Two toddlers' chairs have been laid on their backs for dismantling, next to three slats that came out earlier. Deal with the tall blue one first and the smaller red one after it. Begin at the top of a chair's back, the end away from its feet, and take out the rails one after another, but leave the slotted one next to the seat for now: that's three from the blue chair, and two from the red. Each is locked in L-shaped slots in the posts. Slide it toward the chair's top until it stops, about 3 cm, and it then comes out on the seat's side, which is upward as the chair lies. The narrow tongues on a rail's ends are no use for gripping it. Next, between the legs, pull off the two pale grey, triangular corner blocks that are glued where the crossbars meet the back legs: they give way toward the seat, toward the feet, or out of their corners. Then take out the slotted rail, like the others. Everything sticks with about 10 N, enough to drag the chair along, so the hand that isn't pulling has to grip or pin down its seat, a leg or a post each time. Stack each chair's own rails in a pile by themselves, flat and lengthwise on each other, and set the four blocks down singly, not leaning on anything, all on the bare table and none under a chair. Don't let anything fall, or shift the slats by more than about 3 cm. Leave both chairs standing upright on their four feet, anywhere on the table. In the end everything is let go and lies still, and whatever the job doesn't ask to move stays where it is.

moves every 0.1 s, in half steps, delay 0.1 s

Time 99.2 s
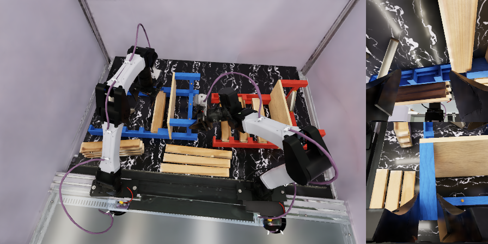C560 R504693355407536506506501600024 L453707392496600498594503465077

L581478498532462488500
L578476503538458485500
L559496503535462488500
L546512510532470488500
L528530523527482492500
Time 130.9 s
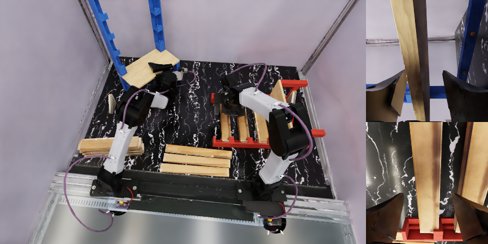C560 R549715380500592539600501497081 L456698442458499591494600498055

L557500462
L571500450
L590498442
L587498436
L577498437500502500500
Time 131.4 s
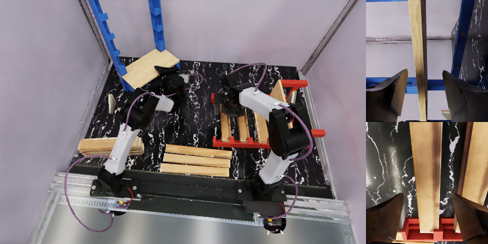C560 R549715380500592539600501497081 L466698436458499591496600499055

L548496452
L541498453494512490500
L541500450487524482500
L549500438480534475500
L562484437482542465500
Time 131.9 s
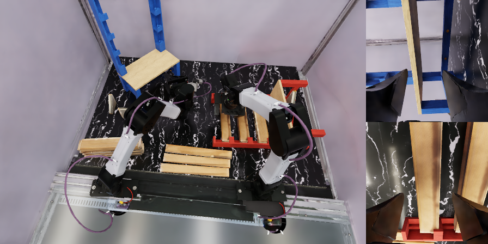C560 R549715380500592539600501497081 L475703426462506592499600493055

L576482432481546461500
L576498429478548460500
L572514428474548464500
L568522426471546464500
L568520423471546464500
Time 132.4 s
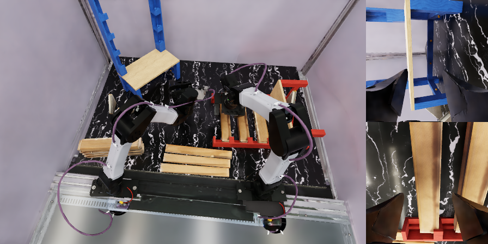C560 R549715380500592539600501497081 L486702414488522597517597480055

L571514421470546463500
L571510418470546463500
L573510416470546463500
L573510414470544463500
L573512411467544463500
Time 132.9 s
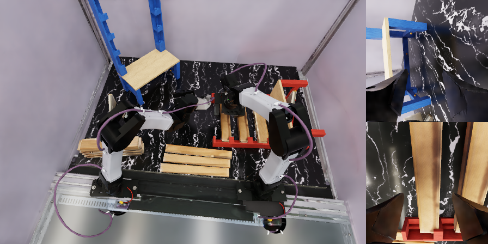C560 R549715380500592539600501497081 L496705401516538591529586459055

L573510408467546463500
L573508408467546463500
L574506405467546463500
L575504404465544464500
L577502402465546464500
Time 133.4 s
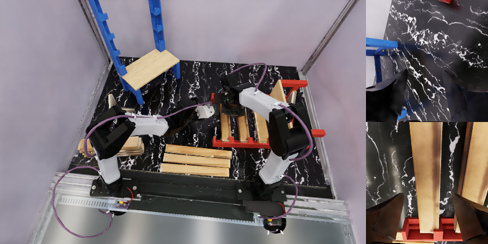C560 R549715380500592539600501497081 L507708387543548576535569437055

L574498402465546464500
L571496402465546464500
L571494399465546464500
L571490399465546464500
L571484399465548461500
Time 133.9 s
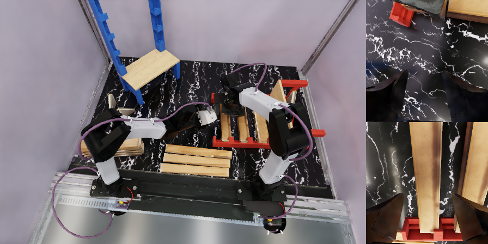C560 R549715380500592539600501497081 L518711373566552554531547417055

L571478402467548460500
L568472408470546460500
L555470427478538466500
L549474432479536470500
L542480436479536473500
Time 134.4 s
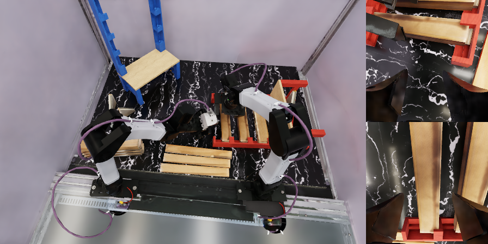C560 R549715380500592539600501497081 L527710360583547530521524405055

L539486439480536475500
L528492451486528481500
L527494455486528481500
L522492459487528482500
L521492460486528481500
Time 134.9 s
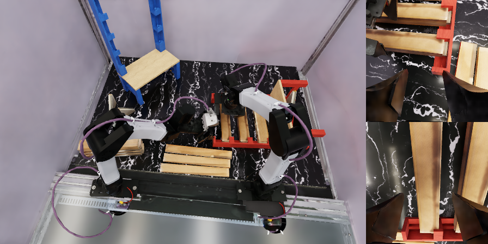C560 R549715380500592539600501497081 L532709353591540514511511401055

L518492466488526484500
L513494472490522482500
L511498477493522483500
L510502481493520483500
L505502482497518487500
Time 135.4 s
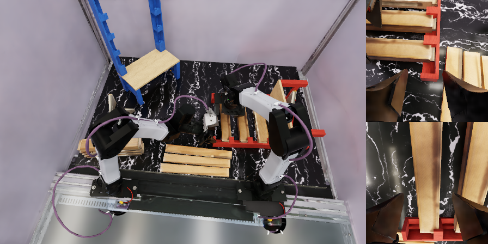C560 R549715380500592539600501497081 L535709350594534503502502400055

L501498483499514490500
L501492483502512493500
L500494484502512493500
L498496486503510495500
L498496486503510495500
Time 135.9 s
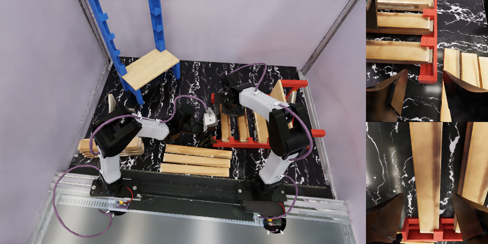C560 R549715380500592539600501497081 L536710349595532499499499400055

L496498490503508495500
L498498494503506497500
hold
hold
hold
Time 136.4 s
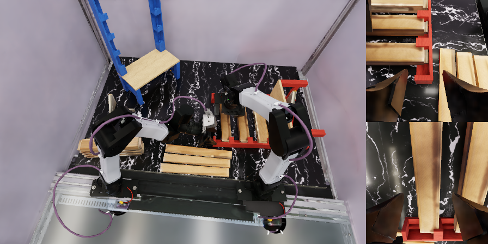C560 R549715380500592539600501497081 L535710347595530495495499400055

hold
R500520500 L501518504
R501534501 L501534504
R501546501 L501546504
R501544499 L499542501
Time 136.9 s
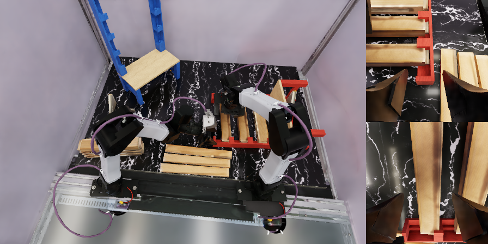C560 R549716381500592540600501497081 L536711348596529495495501400055

R503544497 L499534501
R500536500501498499500 L503522503
R500534500 L503522503
R501536499 L499528501
R501534499 L499528501
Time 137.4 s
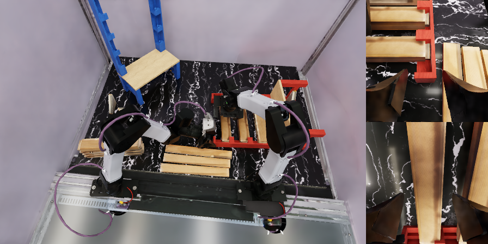C560 R549721381500592539600501497081 L536717348595529495495501400055

R503534497 L499526501
R502532496 L500524503
R503528495 L499520501
R503522495 L499514499
R503518495 L499510499
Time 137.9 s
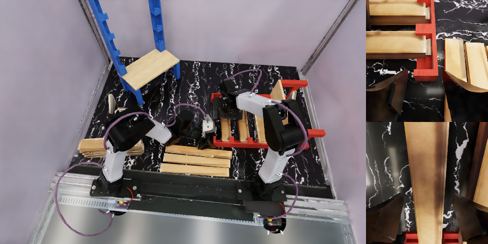C560 R548724381500592539600501497081 L536721348595529496495501400055

R503516495 L499508499
R503516492 L499510499
R503516492 L499510499
R502510496 L499510499
L499508499
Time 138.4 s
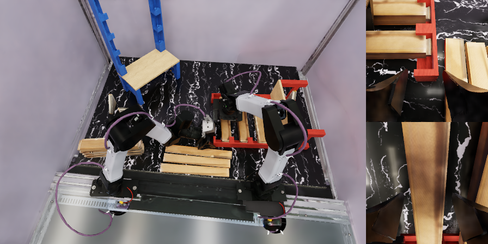C560 R549726380500592539600501498081 L536721348596529496495501400055

L499504499
hold
hold
hold
hold
R503498500499500499460 L503500500500498500460
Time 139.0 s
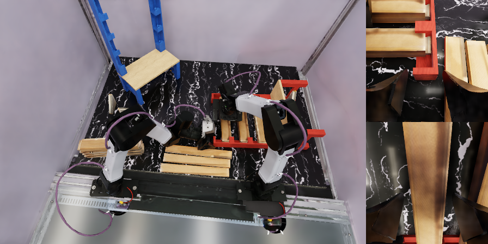C560 R548727380500592539600501498081 L535722348595530495495501400055

R503498500499500499460 L504498499500500500460
R503498500500500500460 L504498499500500500460
R500498500500500500460 L504498499500498500466
R469500501500500508460 L504498499499498499466
R439500501500500516460 L504498499499498499466
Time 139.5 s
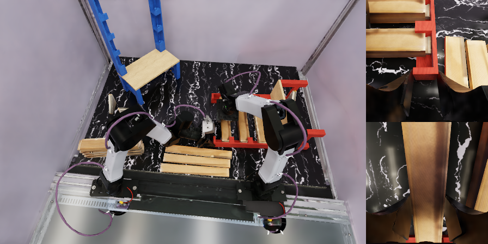C560 R549727380501592539600500498047 L535722348595530496495501400035

R440500502500500516490
R413500505500500524490
R384500504499500535490
R385500503499500535490
R367500503499496541490
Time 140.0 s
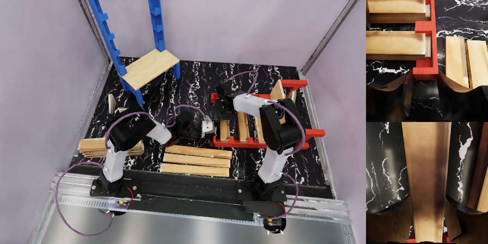C560 R546727381502591540600499496046 L535722348596529496496501400035

R371500502499496541490
R375502504497500545490
R358502506497500551490
R357500504498500552490
R355500503497500554490 L506498498
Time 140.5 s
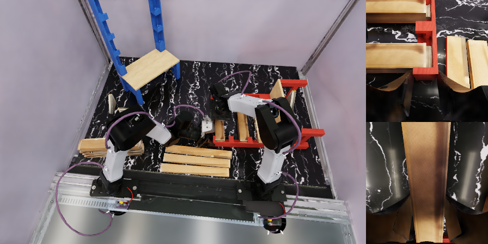C560 R540727381501591541600500498046 L535722349596529497496501400034

R390500499496500544490 L506498495
R417498497497500535490 L507498493
R437496495496500528490 L507498493
R452496494496500522490 L507498493
R463498495495500518490 L507498493
R473498494495500515490 L507498493
R482498495495500512490 L507498493
R489498494495500510490 L507498493
R493498493497500508490 L507498493
R499498493495500507490 L507498493
R505498493496500504490 L507498493
R512498492 L507498493
R513498491496500501490 L506498495
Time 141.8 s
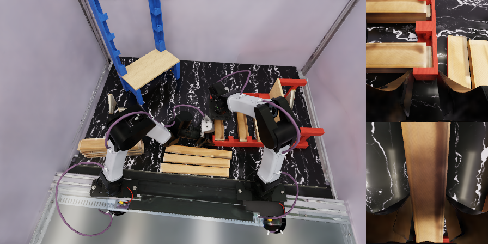C560 R540727382501591541600499498046 L535722349596529497497501400034

R510498491 L504498496
R508498491 L504498496
R508498491 L504498496
R508498491 L503498497
R506498489 L503498497
R505498490
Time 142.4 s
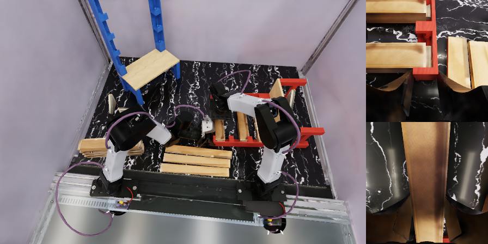C560 R541727382501591541600499499046 L535722349596529498497501400034

R505498490
R505498490
R503498492
R503498492
R503498495
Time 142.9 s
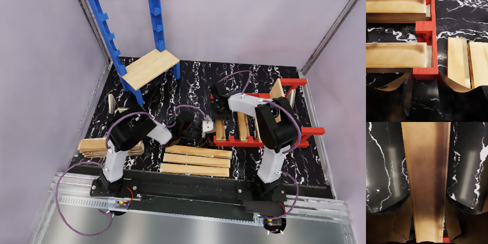C560 R541727381500592540600500499046 L536722349596529498497501400035

R502498496
R502498496
hold
hold
hold
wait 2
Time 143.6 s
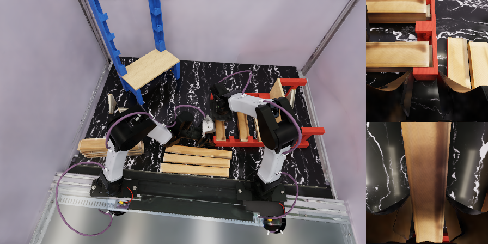C560 R541727380500592539600500499046 L536722349596529498497501400035

hold
R501466501
R501434501
R501402504
R500376506
R481392539504492502490
R461416580510486505490
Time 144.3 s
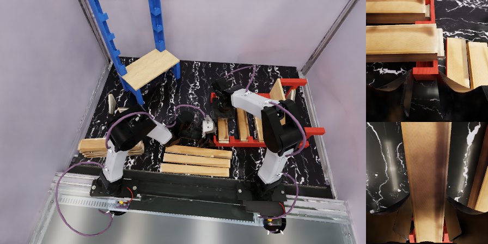C560 R543718377503594534600498498046 L536722348596529497497501400035

R461448580510486505490
R453482585505486503490
R446502580504486502490
R432500595507484502490
R415500600512486505490
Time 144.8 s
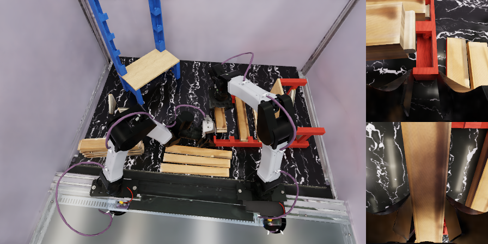C560 R538711387501595532600498504046 L536722348596529497497501400035

R404500591515486505490
R393504579515486505490
R414502557514488506490
R413506550514490506490
R412510546514494506490
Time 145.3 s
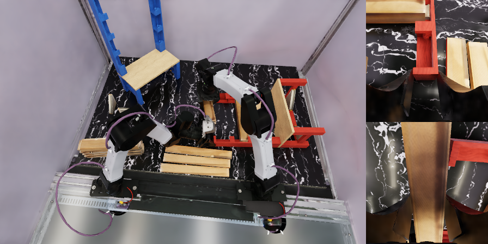C560 R526715397498595532599498511046 L536722348596529497497501400035

R396512555517494507490
R387520544517492507490
R398524529515494505490
R417520521515496505490
R436508525517498504490
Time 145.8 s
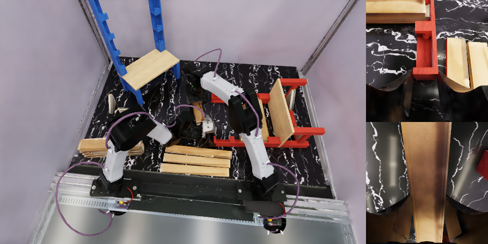C560 R512721399496595531599499516046 L536722348596529497497501400035

R454506536518500505490
R464506540521502505490
R469510544521502505490
R469512544522502507490
R469520541519502507490
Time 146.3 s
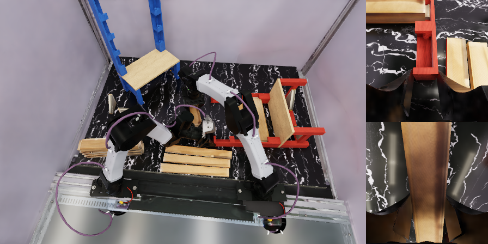C560 R509724397496595530599499517046 L536722348596529497497501400035

R472524538518502505490
R474524537518502505490
R472522538518502505490
R472520535518502505490
R474512537517502504490
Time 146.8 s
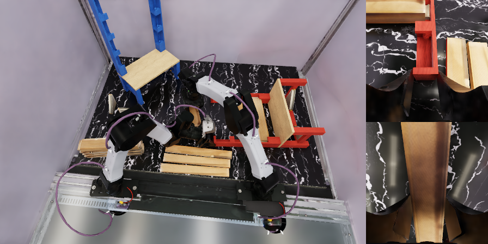C560 R509726398495595531599499517046 L536722348596529497497501400035

R474512534517500504490
R474510534517500504490
R474510534517500504490
R475510533514500504490
R479508527513500502490
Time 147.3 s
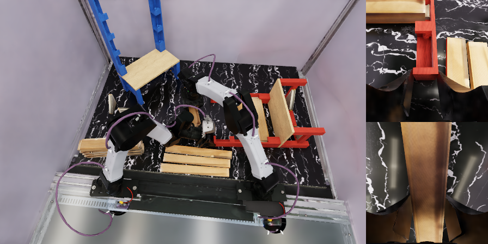C560 R508727400495594534599500516046 L536722348596529497497501400035

R485508519510500502490
R491508514
R497508505
R501508499
R503508497
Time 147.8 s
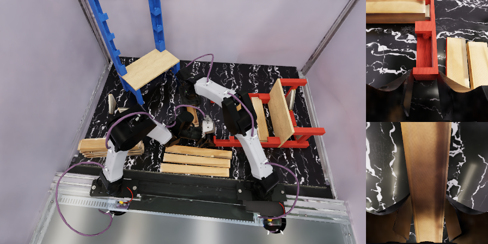C560 R505727403493591540599500516046 L536722348596529497497501400035

R502510496
R502508496
R502508496
R502508496
R502508496
R502508496
R502508496
R502508496497500500524
R502508496497500500524
R502508496497500500524
R506508492
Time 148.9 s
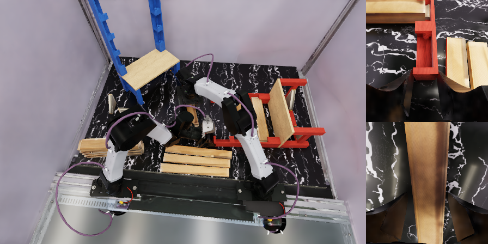C560 R505727404493591541599500516068 L536722348596529497497501400035

R506508492493500498500
R506508489493500498500
R506508489493500498500
R508478488493500498500 L500500500500500500516
R508448488493500498500 L500500500500500500516
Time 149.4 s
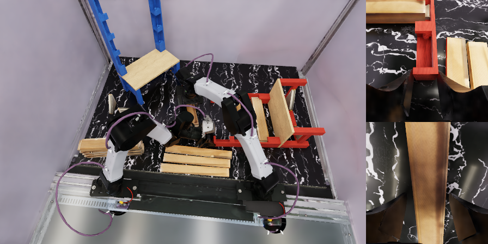C560 R504727404493591541599500516069 L536722348596529497497501400035

R508448488493500498500 L500500500500500500515
R528434480496502501506 L499502514505494503500
R548418479498504504506 L500504518508492503500
R571416474501506507510 L500504518508492503500
R590410471502506506506 L500504518508492503500
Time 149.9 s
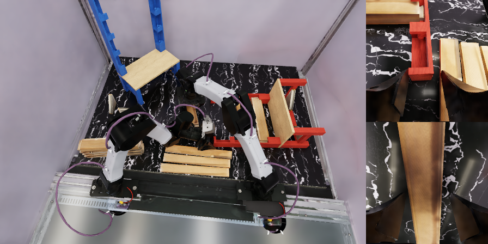C560 R508727401497594535599498515076 L536721346596528492493497400050

R593408479507506507500 L500504518508492503500
R594410486511504506500 L503502519507492502500
R594420489514502506500 L508498515507494502500
R594428489514502506500 L511496512506496500500
R596432487514500504500 L517494507
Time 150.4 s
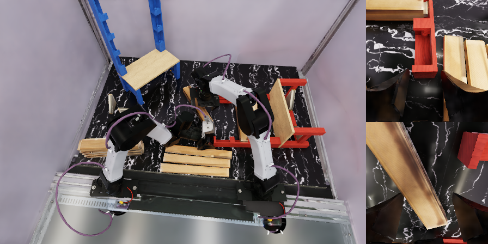C560 R524722394498595531600500509081 L535723348595531496496499400050

R597434489514500504500 L522490504
R597438489515500502500 L527488503503498495500
R596442484515500502500 L527488503
R586442485517498504500 L524492503
R579440486518498505500 L525492504
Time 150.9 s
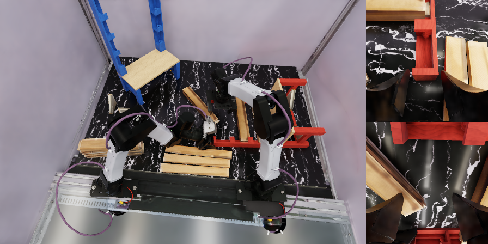C560 R544721388501596529600498504081 L536723348595531497497500400050

R579442489519498507500 L522492504
R582446486519498507500 L520496504
R580450485519496507500 L515500502
R580452485521498505500 L515500502
R579454486522498504500 L515500502
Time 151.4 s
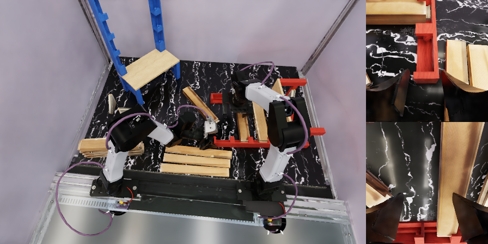C560 R561719382501595530600499499081 L538722348595531498498501400050

R560456492521496503500 L514500501
R531478502520494504500 L508504500
R505496512518492502500 L503504500
R492510512517490504500
R491500514515492502500
